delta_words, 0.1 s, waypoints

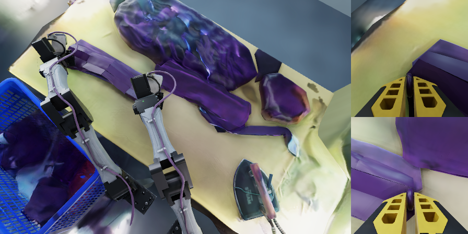R -92 856 325, 4 87 48, 98 6 -19, 8. L -503 864 536, -20 68 70, 98 18 11, 8. Camera 888, 0 96 26, 100 0 0

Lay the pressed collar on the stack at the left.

R up 12 away 26 tipaway 6 cw 1 tipleft 3 close 8 L right 1 up 16 away 16 tipaway 4 cw 2 tipright 2 close 8
